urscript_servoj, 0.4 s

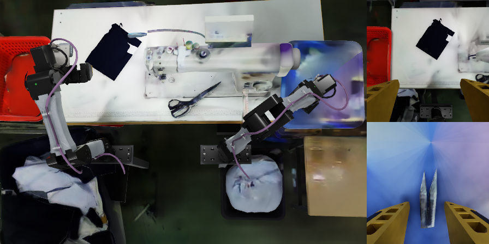R joints -56 110 71 -39 -3 -11, 221 -567 340, 15 -14 -98, -70 -71 -1, 52. L joints 13 76 97 -82 5 10, 274 294 625, 48 1 -88, 2 -100 -1, 93. Camera -122 -200 1679, 19 9 -98, 1 -100 -9
servoj([-0.9824, 1.9221, 1.2383, -0.6854, -0.0453, -0.1965]) # right
rq_move(112) # right
servoj([0.2200, 1.3257, 1.6904, -1.4376, 0.0945, 0.1813]) # left
rq_move(0) # left

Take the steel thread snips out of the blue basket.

servoj([-0.9860, 1.9256, 1.2378, -0.6946, -0.0399, -0.2034]) # right
rq_move(255) # right
